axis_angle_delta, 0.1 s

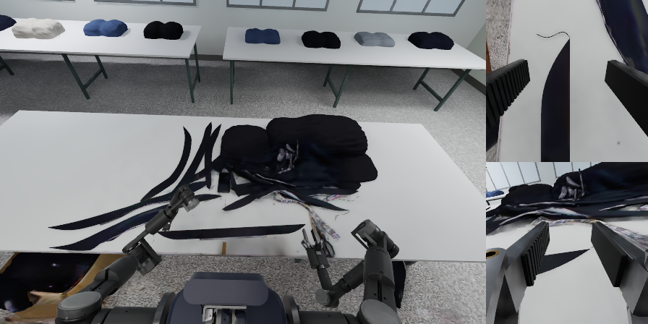R 473 -403 80, 99 9 -13, 7 -98 -17, 43. L 486 372 106, -3 43 -90, 100 7 0, 72. Camera -53 -17 1211, 67 -1 -74, 1 -100 3

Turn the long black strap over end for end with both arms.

done
